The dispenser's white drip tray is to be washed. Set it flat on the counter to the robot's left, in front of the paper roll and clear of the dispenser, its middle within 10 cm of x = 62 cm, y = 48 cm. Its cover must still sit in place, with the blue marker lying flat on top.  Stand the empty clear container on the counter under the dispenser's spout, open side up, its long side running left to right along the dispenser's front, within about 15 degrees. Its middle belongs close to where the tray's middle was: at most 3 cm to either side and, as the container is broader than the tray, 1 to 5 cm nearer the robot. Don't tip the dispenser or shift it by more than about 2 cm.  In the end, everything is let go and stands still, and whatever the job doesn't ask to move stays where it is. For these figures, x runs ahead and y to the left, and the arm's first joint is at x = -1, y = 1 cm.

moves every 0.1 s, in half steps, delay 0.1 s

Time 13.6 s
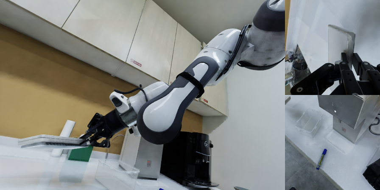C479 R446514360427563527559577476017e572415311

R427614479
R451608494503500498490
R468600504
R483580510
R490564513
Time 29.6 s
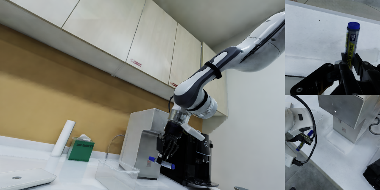C479 R520517387478597514425492435018e602403297

R313510450499558508490
R311514451497560510490
R308516453497562510490
R307518451496562511490
R306520447493562508490
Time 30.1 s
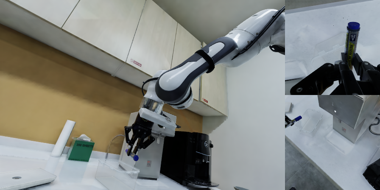C479 R489516375481595523406490467018e592406302

R305520445493562508490
R305524445494558505490
R305528445494554505490
R312542448495544504490
R317552452496534501490
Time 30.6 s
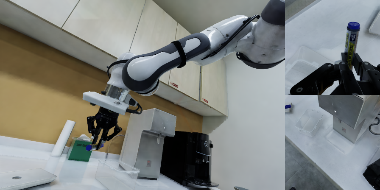C479 R458515363486595528401485503018e574414310

R327566454497520500490
R332576455497512500490
R347584459
R361590461
R392596468
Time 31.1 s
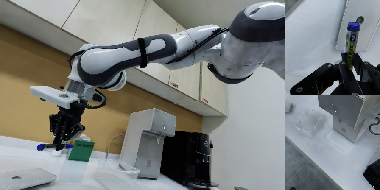C479 R432522354489595528403484516018e554430314

R415598473
R441594481
R459588485
R472574486
R476562485
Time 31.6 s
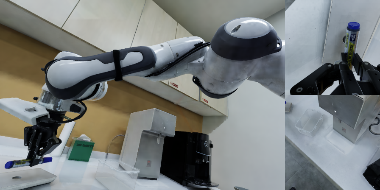C479 R421535352490596527403485517018e543444314

R480548483
R478540481
R480534480
R480530480
R480530480
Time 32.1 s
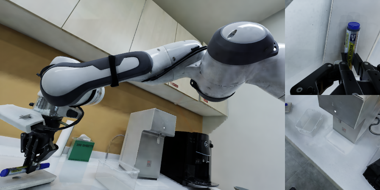C479 R421539352491596527403485518018e542447314

R481530482
R481530482
R482528483
R488520487
R494508495
R499506498
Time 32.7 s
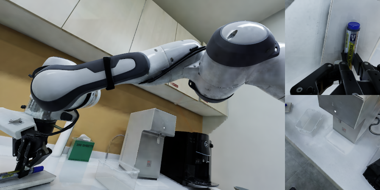C479 R419542350489595529402484515018e540449313

R502506499
R502506499
R502506499
R502506499
R502506499497500500517
R502506499497500500517
R502506499497500500517
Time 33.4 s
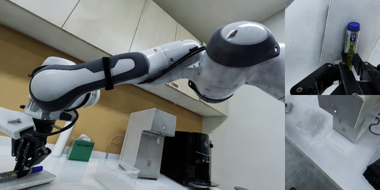C479 R418542350489595529403484515022e540449313

R506506498498500497509
R509496498
R510484497
R516454498
R522426499502500496500
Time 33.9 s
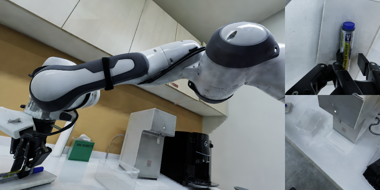C479 R417541350488595528403483516035e540449313

R536388501506500495500
R551358502511500494500
R559362499512498493500
R564380495511498492500
R558420494508498491500
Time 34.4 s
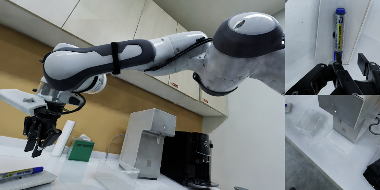C479 R419526352488594531403482517035e543443311

R549452496507498492500
R540474497506496491500
R535482497504496492500
R530482497505496494500
R528478497505496494500
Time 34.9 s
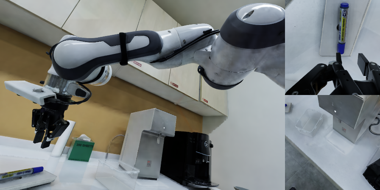C479 R422521351489594532403483517035e546438310

R525476497504498495500
R520480497
R512488499
R506496501
R500504503
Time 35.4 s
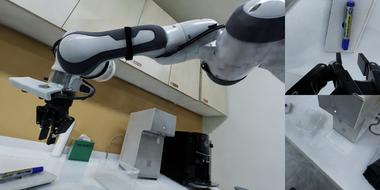C479 R426517351491594534402485516035e548434309

R495506504
R494504502
R492502503
R491502502
R491502502
R491502502
R491502502
R493502500
R491502502
R491502502
R493500500
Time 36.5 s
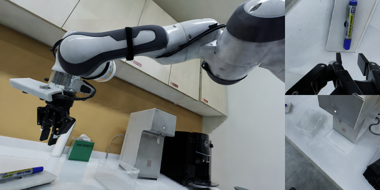C479 R426518351492594534402485516035e549434309

R493500500
R494500499
hold
hold
hold
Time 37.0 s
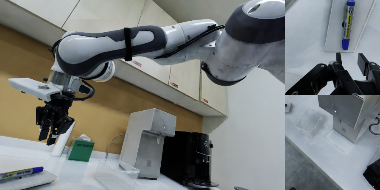C479 R425518351491594534402485516035e548435309

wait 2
R514500505502502499505
R524500512503506498505
R557498530506514495500
R588498544508520494500
R629496559510530490500
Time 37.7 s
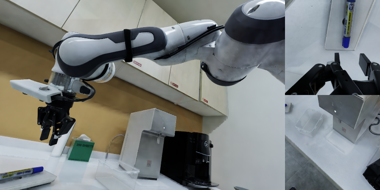C479 R427518354492593536403485518040e549434309

R660490568513536488500
R680486571513538488500
R691484570513540488500
R694484567512540486500
R698486565512540486500
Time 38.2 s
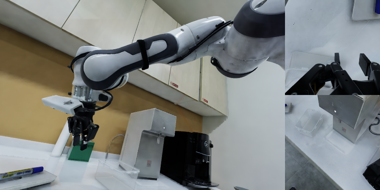C479 R449518369506590544408488536040e556426309

R694488563513540488500
R691490562513540488500
R677492553512538489500
R661492545510534490500
R626492529508526494500
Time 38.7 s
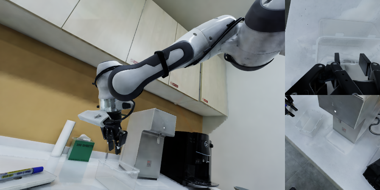C479 R477517384525584548418491557040e565419309

R599492516506520495500
R567494500503512498500
R548494491500506497500
R538494487
R533494488
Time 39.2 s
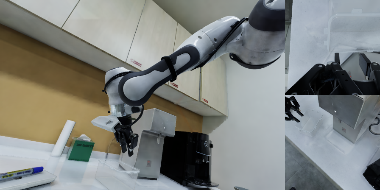C479 R488516389531582549423491563040e569417309

R530494487
R530494487
R526494488
R518494491
R509496496
